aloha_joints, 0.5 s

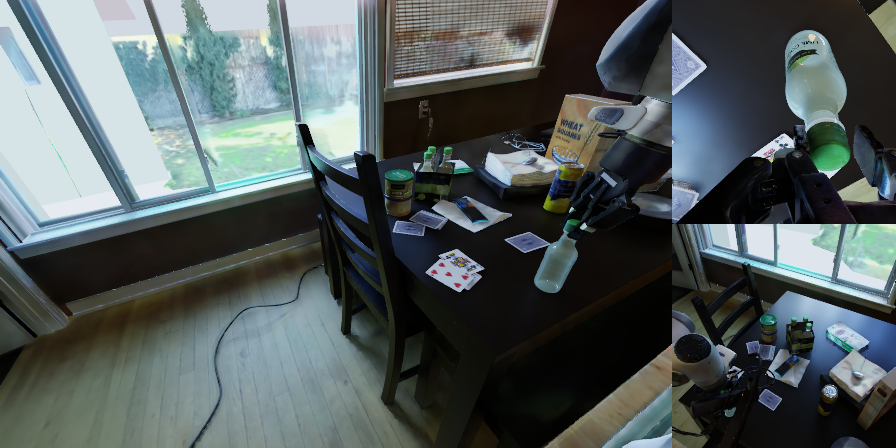R joints -34 -17 -9 -163 22 145 -108, 291 -211 154, 18 19 -97, -72 70 0, 35. Camera 84 342 462, 78 -31 -54, -41 -91 -8
[-0.585, -0.300, -0.163, -2.847, 0.392, 2.533, -1.880, 0.40]

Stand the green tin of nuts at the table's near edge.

[-0.623, -0.386, -0.153, -2.830, 0.320, 2.438, -1.826, 1.00]
